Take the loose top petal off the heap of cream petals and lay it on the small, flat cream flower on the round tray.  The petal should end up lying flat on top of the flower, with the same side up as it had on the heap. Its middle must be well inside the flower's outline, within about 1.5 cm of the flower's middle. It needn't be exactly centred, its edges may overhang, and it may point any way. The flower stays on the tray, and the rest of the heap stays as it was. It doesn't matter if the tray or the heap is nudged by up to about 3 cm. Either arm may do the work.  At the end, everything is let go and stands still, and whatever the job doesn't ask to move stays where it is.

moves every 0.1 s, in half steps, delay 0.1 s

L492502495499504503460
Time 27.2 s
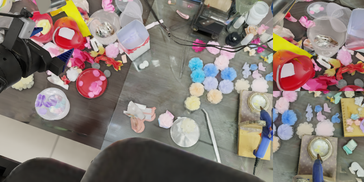C578 R596662272504582557600498494104e602622175 L448666323547559566582499443103e391637219

L485502489498508505460
L463508480494514513463
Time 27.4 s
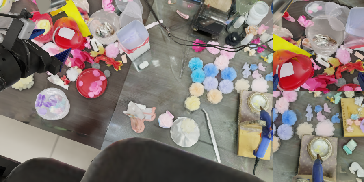C578 R596662272504582557600498494104e602622175 L447666322548559565581499441080e390636219

L449512472492520518482
L429524465490526525493
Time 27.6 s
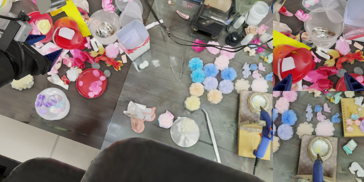C578 R596662272504582557600498494104e602622175 L444667320549563560576502435056e386631219

L416534459487532528500
L408548464484534532500
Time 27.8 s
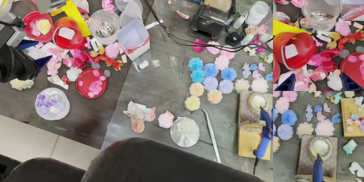C578 R596662272504582557600498494104e602622175 L437669316550570552567507426053e382625219

L408556471485536533500
L416566476483538534500
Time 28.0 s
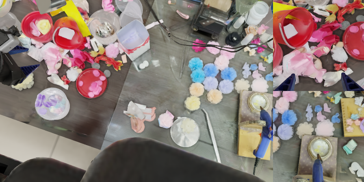C578 R596662272504582557600498494104e602622175 L428675312547578541555510417052e379619221

L421576483483538534500
L436576494484540532500
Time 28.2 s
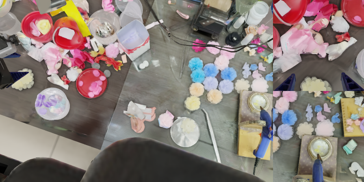C578 R596662272504582557600498494104e602622175 L419682309542586530541511409052e376615226

L444576500482540532500
L456566504484536532500
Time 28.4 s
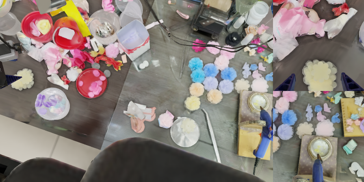C578 R596662272504582557600498494104e602622175 L413690309535592518525510404052e375613233

L463560505487534528500
L474548505489530523500e499438588
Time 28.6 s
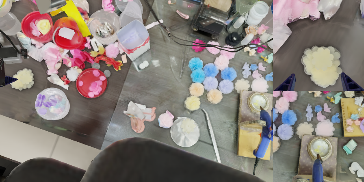C578 R596662272504582557600498494104e602622175 L408697309526596509511507401052e375610242

L476540505489524521500
L484528502491518516500
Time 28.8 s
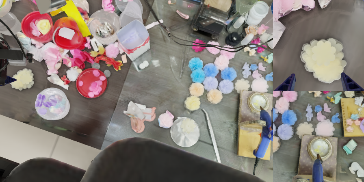C578 R596662272504582557600498494104e602622175 L406702310518598504500504400052e375604251

L488518502495512508500
L494508502499506503500e507478523
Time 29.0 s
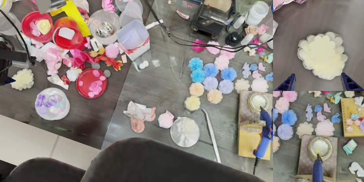C578 R596662272504582557600498494104e602622175 L405704310514599500494501400052e376599257

L494502500
hold
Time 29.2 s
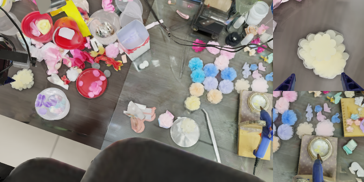C578 R596662272504582557600498494104e602622175 L404705310513599500493501400052e377596260

Le498512494
Le497516493
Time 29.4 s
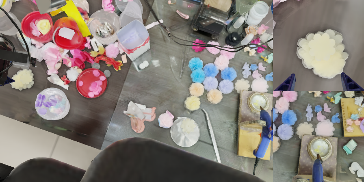C578 R596662272504582557600498494104e602622175 L404705310513599500493501400052e377595260

Le497516493
L506506500
L511514496500498500500
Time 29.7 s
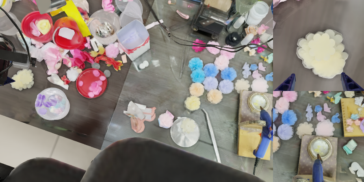C578 R596662272504582557600498494104e602622175 L404705310513599500493501400052e377596260

L512530491
L515538488497496499500
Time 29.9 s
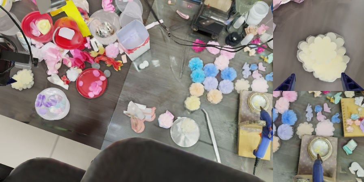C578 R596662272504582557600498494104e602622175 L405707310512599500494501400052e377598260

L509538490
L503534497500496500500
